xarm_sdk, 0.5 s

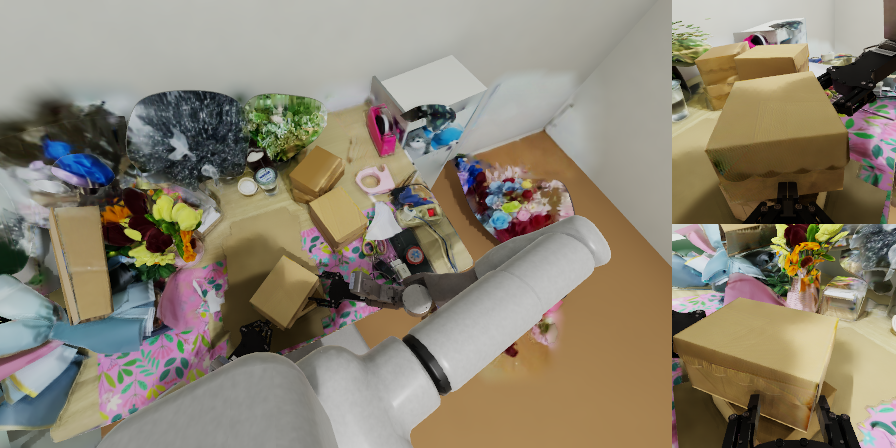R 237 -144 110, 64 73 -25, 75 -66 0, 52. L 231 -5 99, 40 -90 -17, -92 -38 -12, 0. Camera 73 -107 861, 36 -22 -91, -53 -85 0
right.set_servo_cartesian([237.2, -144.1, 109.9, 179.1, -75.8, 49.7])
right.set_gripper_position(629)
left.set_servo_cartesian([230.9, -5.2, 98.6, -144.5, -78.0, -102.1])
left.set_gripper_position(0)

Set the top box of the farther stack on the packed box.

right.set_servo_cartesian([232.2, -138.9, 99.9, 180.7, -76.1, 49.1])
right.set_gripper_position(603)
left.set_servo_cartesian([228.8, -7.6, 90.4, -144.2, -78.8, -102.6])
